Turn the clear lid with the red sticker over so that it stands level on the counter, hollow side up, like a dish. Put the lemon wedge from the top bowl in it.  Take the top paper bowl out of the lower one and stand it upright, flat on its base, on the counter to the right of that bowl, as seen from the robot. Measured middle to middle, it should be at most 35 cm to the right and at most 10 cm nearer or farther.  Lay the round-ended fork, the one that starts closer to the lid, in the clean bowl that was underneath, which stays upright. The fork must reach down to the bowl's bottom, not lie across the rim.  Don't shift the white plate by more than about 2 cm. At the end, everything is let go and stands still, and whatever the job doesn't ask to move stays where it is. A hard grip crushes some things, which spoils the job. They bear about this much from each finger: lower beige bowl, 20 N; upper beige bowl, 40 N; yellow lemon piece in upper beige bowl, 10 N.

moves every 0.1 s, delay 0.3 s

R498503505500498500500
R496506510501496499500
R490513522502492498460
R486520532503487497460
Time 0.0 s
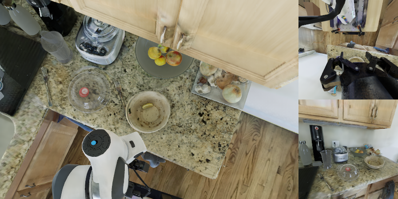C579 R483742236519596480406524526088e475666130

R483524538503484497460
R483527540502483496460
R483527541502483497460
R483526543502483497460
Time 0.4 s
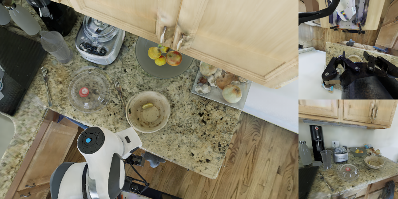C579 R480745241521596484405524520070e476665134

R482524544502483497460
R482523544502483497464
R481523544503483497474
R480524544503483497483
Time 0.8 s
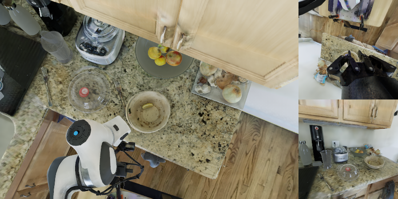C579 R475753252527596491404527506031e477662143

R480524544503483497493
R480524544502482497500
R480525545502483497500
R481525545502483498500
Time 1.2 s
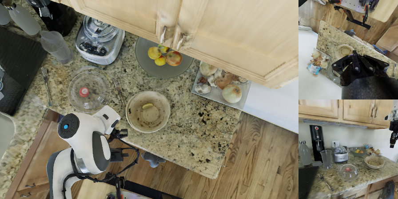C579 R470760264531595499405531491000e478660154

R481525546502484498500
R481525546503484498500
R481525547503484498500
R480526546503485498500
